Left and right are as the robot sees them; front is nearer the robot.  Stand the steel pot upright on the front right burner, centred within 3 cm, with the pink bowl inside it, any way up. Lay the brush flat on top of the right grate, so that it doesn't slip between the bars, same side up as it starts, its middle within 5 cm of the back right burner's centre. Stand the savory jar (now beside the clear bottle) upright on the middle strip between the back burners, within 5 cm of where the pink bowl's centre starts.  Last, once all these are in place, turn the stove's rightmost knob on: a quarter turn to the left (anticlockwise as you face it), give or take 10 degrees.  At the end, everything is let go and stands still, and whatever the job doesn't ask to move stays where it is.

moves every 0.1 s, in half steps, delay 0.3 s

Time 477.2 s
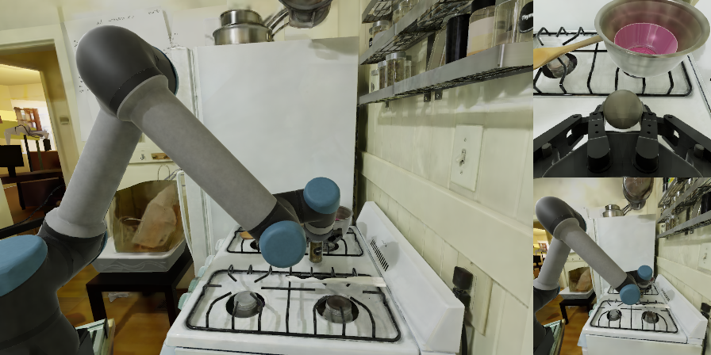C512 R533592433507575566599501489040

R502498503490498500490
R502498503
R502500503
R502502503
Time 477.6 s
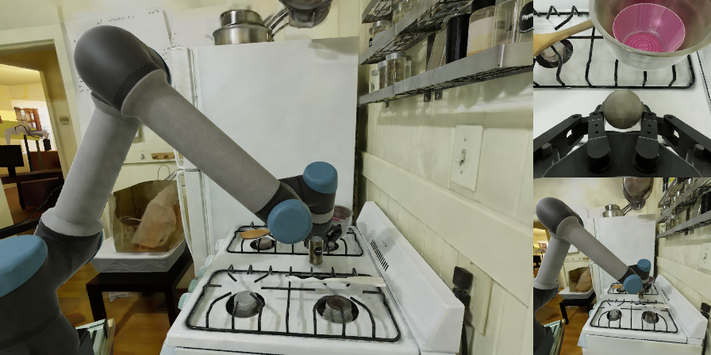C512 R533593433505584554599501489040

R501504504
R501504504
R501504504
R501502504
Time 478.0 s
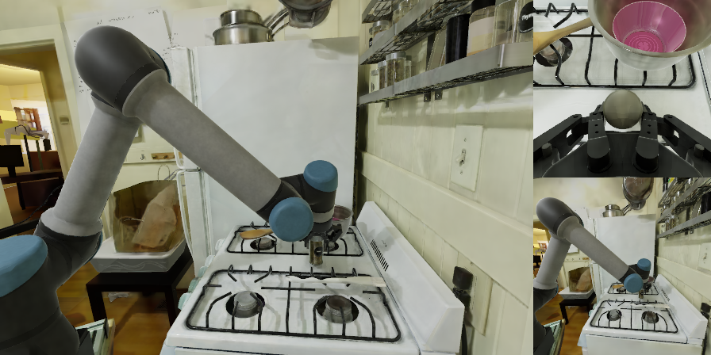C512 R533593433505585553599501489040

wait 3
R501500502
R501502502
R500502500499500498521
R500500500499500498521
R500500500500500500521
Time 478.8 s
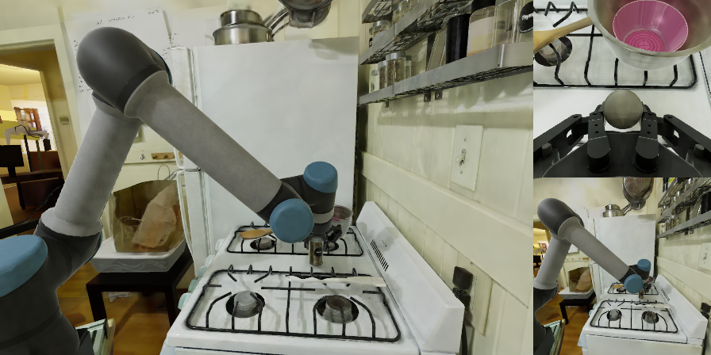C512 R533594434505585553599501489040

R500500500500500500521
R499500498500500500520
R499500498500500500506
hold
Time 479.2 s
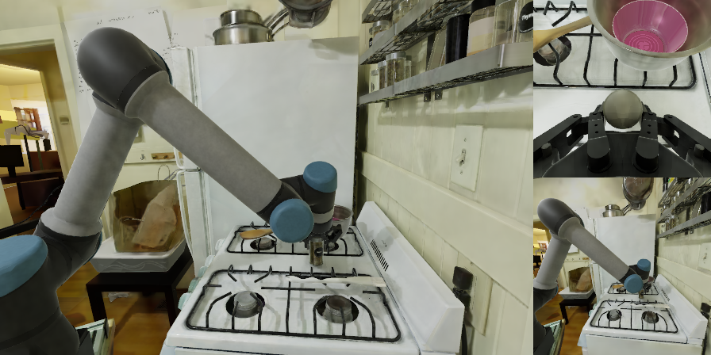C512 R533594434505585552599500490048

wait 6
R500472493
R501444487
R504414485501506502500
R507392485500512503500
R511406492497526510500
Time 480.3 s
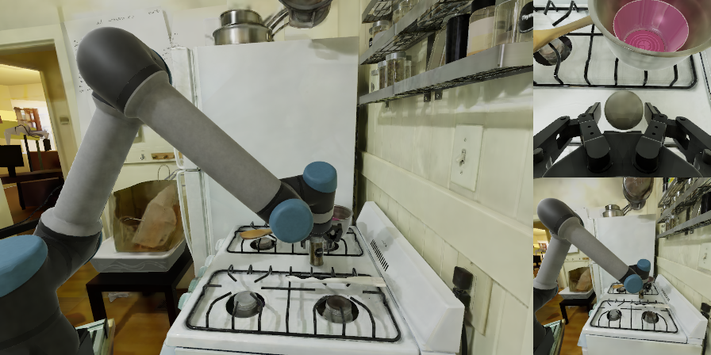C512 R533593433505585552599500490061

R512424499493538515500
R514448505491550519500
R515462511491556521500
R516472515491558521500
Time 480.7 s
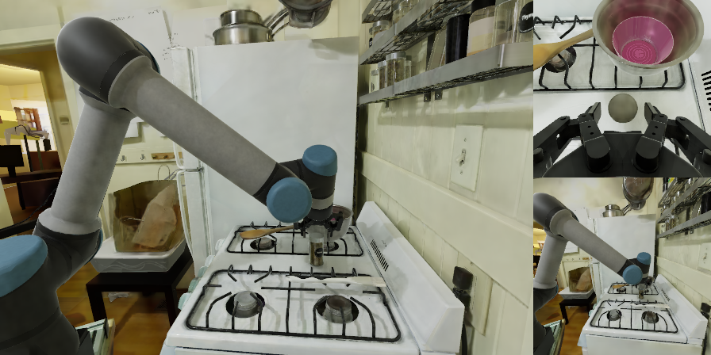C512 R533583432506585552599502485061

R519476519490560524500
R520478520490560524500
R521480522490562524500
R520484525490562524500
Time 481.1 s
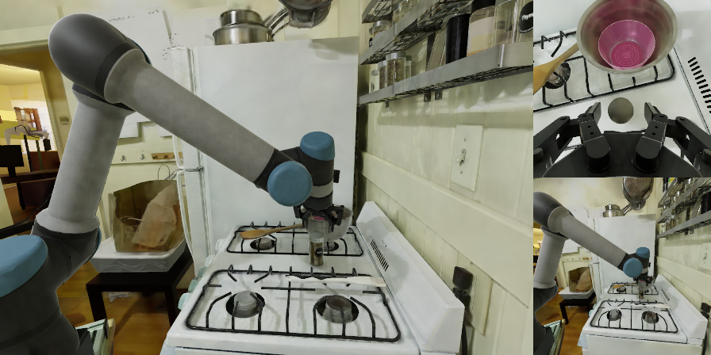C512 R535578432509588547592510463061

R520488525490562524500
R520490525490562524500
R519492523490562524500
R518492524490560524474
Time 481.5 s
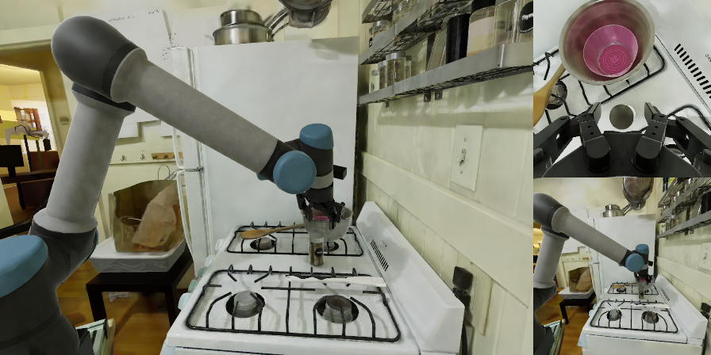C512 R537576435512591540576517438061

R516494523489560523474
R514496519491546519474
R513498518491544519490
R513498518493542518484
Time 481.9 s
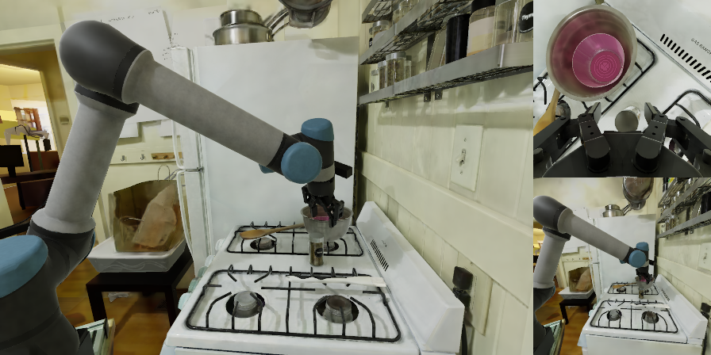C512 R539574437512593534559521422061

R512500516492538516500
R512500516493538515500
R509500516493536515500
R509500516495534514500
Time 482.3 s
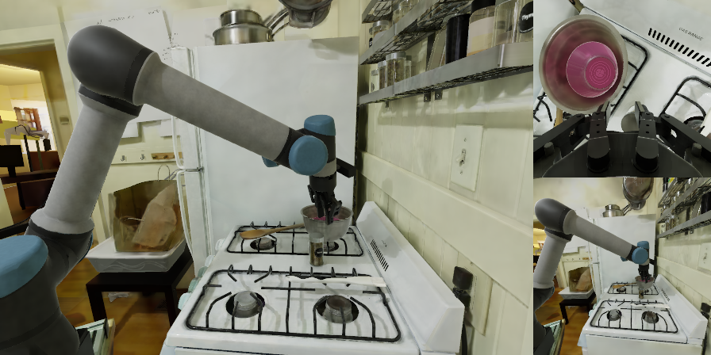C512 R541574439510595528538522410035

R508500514495530514500
R507502512494528512500
R508502511495526511500
R507502510495524511500
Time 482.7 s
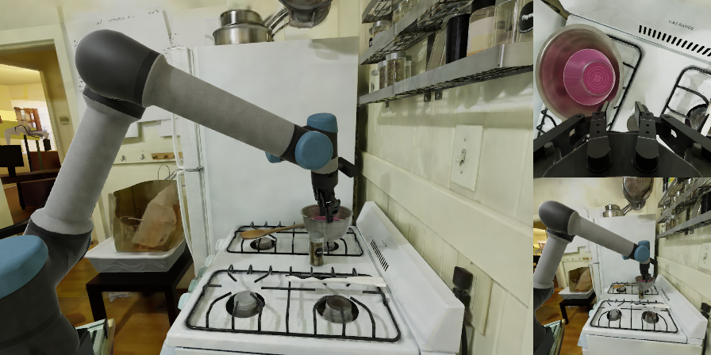C512 R542573440509597524525522406035

R505502511497522510500
R505502511497520510500
R505502511496518508500
R505502511496518508500
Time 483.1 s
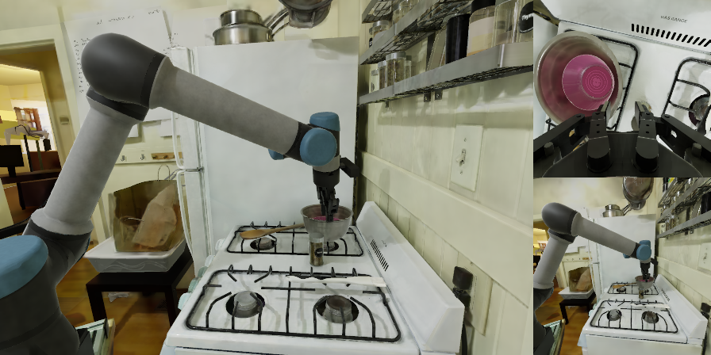C512 R543573441507597522513521403035

R505502511496518508500
R504504509496518508500
R504504509496518508500
R504504509496518508500
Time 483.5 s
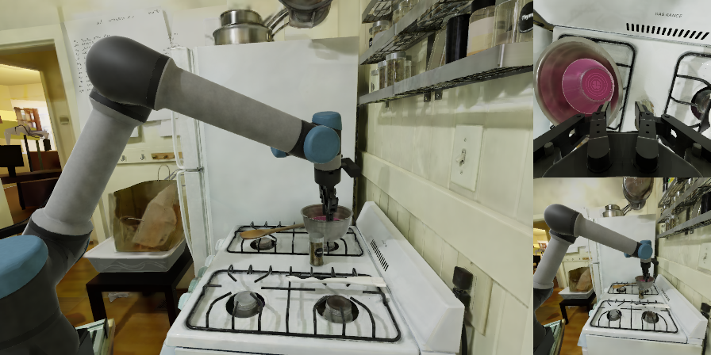C512 R544573442506598520505520402035

R505504511496518508500
R505502511498518507500
R504502509499512506500
R502502506498508504500
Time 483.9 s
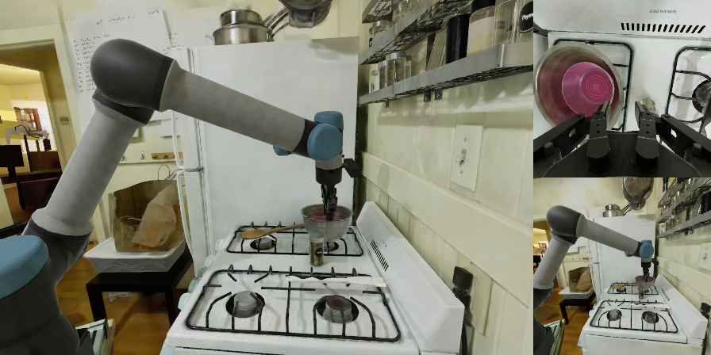C512 R544573443504598518496518402035

R501504504
R501504504
R501504504
R501504504
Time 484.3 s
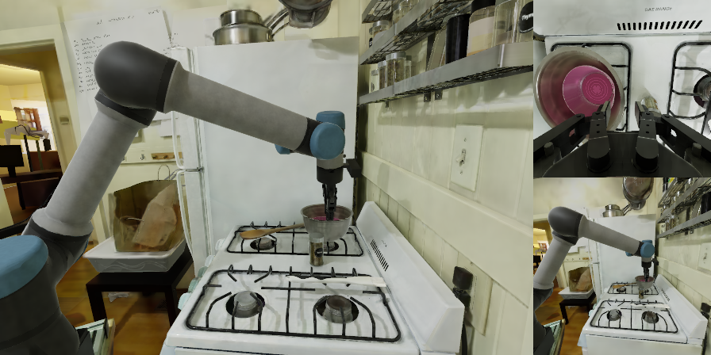C512 R545573443503598517490517402035

hold
hold
hold
hold
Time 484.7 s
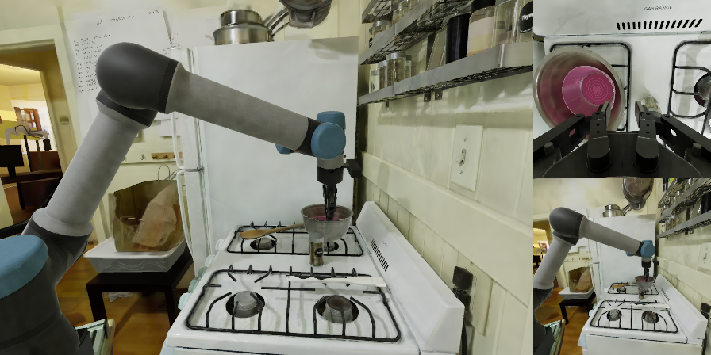C512 R545573444502599517489517402035

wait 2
R500510500
R501522502500500503500
R501534504498500504500
R502544506498500507500
R502546506498500507500
R502542506496500505500
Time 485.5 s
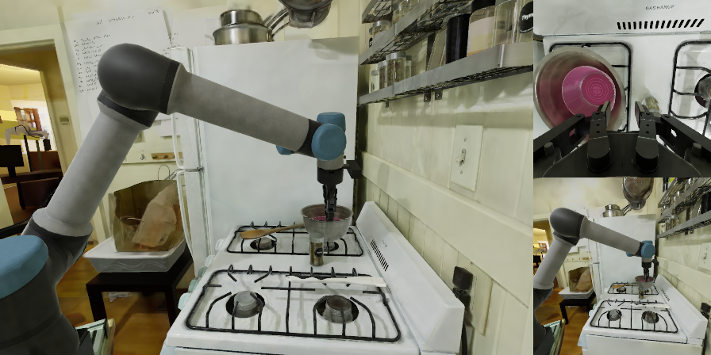C512 R545575444502599516489516402035

R501530504
R501520504
R501512502
R501508502
